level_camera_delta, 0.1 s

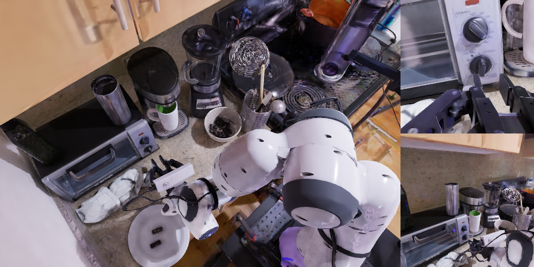R -164 907 354, -56 28 78, 83 18 53, 28. Camera 1006, 0 89 46, 100 0 0

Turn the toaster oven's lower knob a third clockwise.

done
